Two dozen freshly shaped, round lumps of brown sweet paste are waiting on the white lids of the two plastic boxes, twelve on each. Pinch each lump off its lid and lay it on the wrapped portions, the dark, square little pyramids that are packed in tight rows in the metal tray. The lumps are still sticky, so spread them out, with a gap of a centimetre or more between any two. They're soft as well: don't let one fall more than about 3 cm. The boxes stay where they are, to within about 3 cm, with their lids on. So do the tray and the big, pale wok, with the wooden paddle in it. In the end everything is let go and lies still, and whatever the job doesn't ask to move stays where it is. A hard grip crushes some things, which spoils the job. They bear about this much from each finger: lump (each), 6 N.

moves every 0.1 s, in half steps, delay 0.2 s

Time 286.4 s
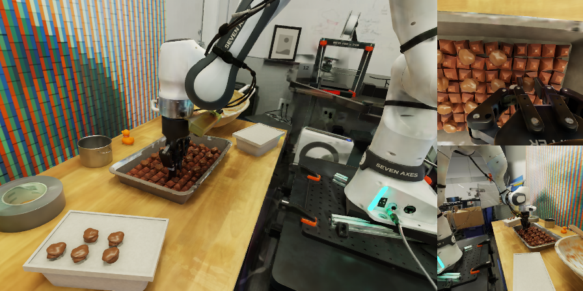C526 R478603396502600498468499405023e559455392

R498498507505498504500
R498500507505498504500
hold
hold
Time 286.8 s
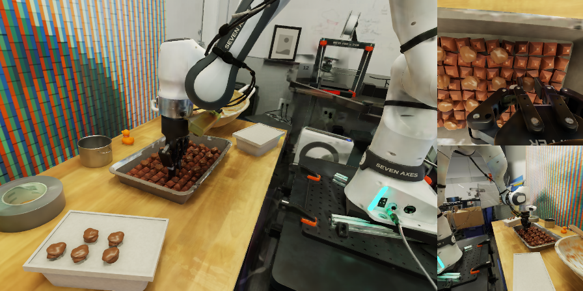C526 R477603397501600499469500405023e559455392

hold
R506500498
R506500498
R504500499
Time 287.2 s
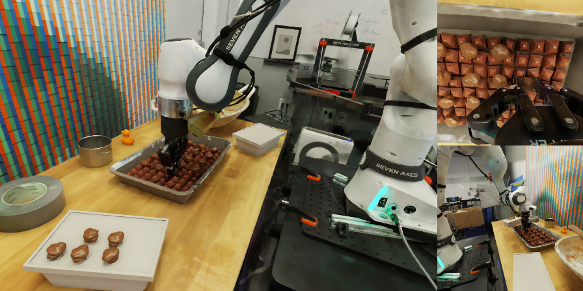C526 R476603397500600500470500405023e559455392

hold
hold
hold
hold
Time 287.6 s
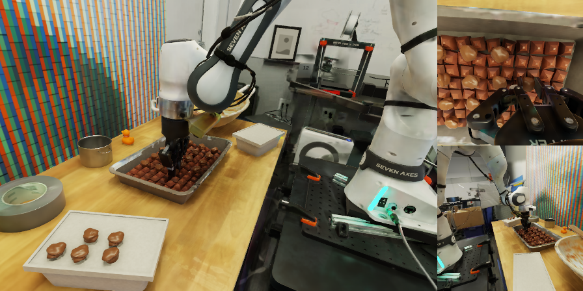C526 R477603397500600500469500405023e559455392

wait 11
R502500499500500500515
R502500499500500500515
R500500500500500500514
R500500500500500500505
hold
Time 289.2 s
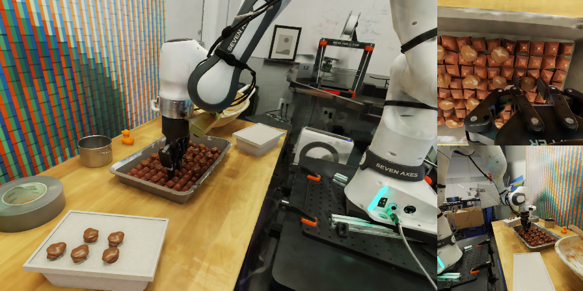C526 R477603397500600501469501405035e559455392

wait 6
R504482499
R509464498
R507424482500506500500
R505392466499510498500
R492392416498518497500
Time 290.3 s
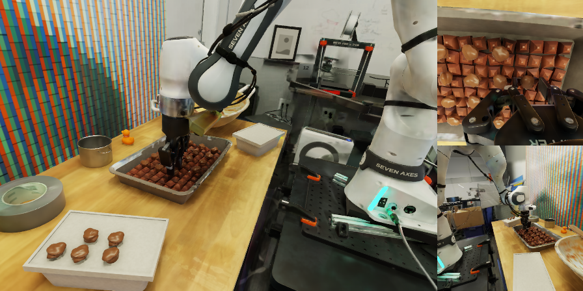C526 R477601397499600501469501405038e561454391

R482404372498526497500
R477440335496532495500
R474472318494534495500
R470494316494536495500
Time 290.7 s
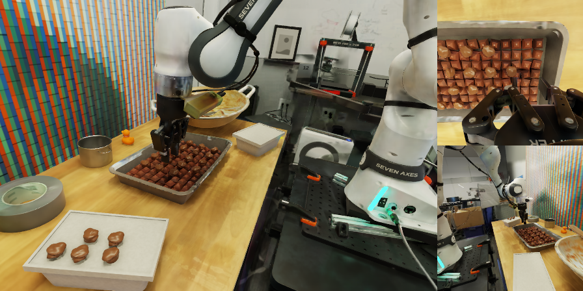C526 R474586387498600502461501408038e567448386

R464504322495538494500
R460510326495540494500
R455514329495540494500
R456518343497538492500
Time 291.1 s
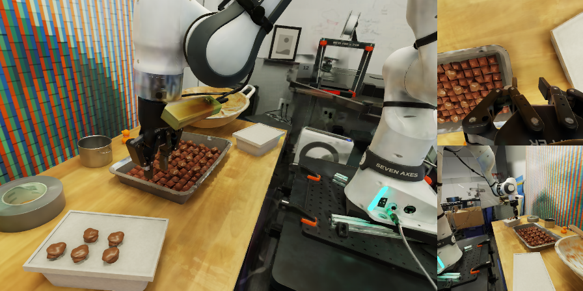C526 R471582360497600502446500416038e567448377

R458518359497536492500
R461518387498530494500
R463518410500524493500
R469518438500516493500
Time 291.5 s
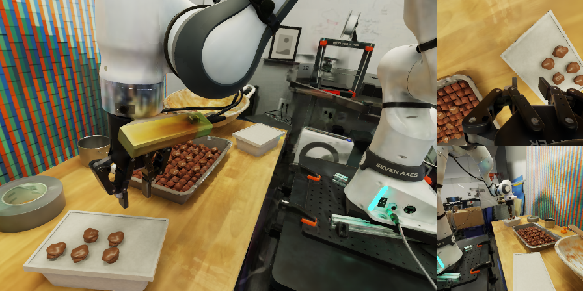C526 R468582336497600500432498427038e563451370

R474516459501510494500
R479516478501506494500
R484514489501502494500
R488514494502502493500
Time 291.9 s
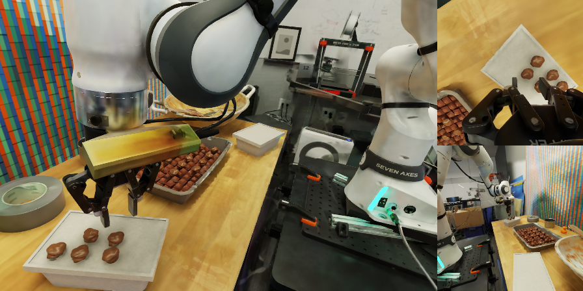C526 R465582326497600500426498433038e560455366

R491512494502500493500
R491512494501500494500
R491512494
R491512494
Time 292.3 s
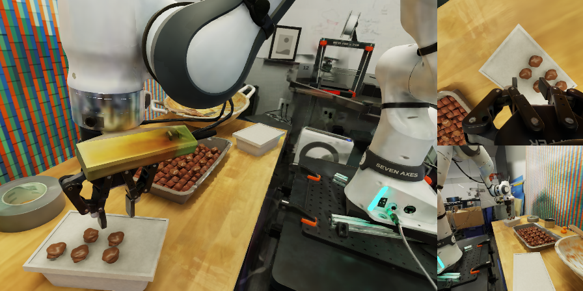C526 R464582326498600500426498433038e559455366

R494510495
R496506495
hold
hold
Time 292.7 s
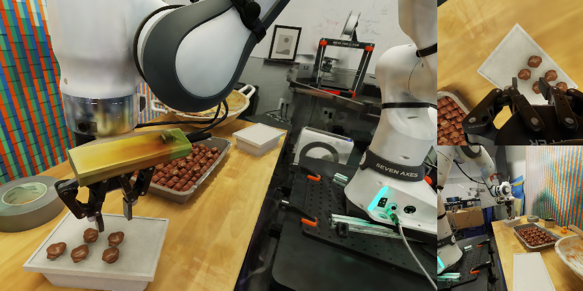C526 R463584325500600501426500433038e557457365

R503496500
R504496502
R504496502
R504496502
R504496502
R506496501
R506496501
R506496501
R506496501
R506498501
R506498501
R506500501
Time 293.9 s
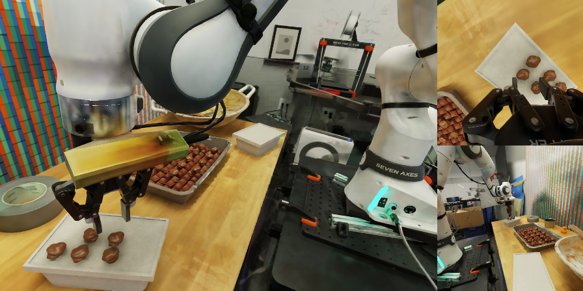C526 R462584325500600500426500433038e557458365

R504500502
hold
hold
hold
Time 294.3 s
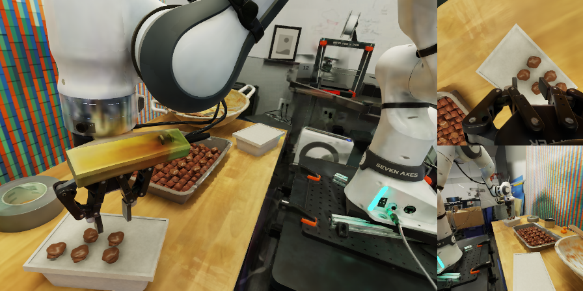C526 R463584325500600500426500433038e557457365

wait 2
R494512499
R490524497
R490538497
R489552496
R488556494
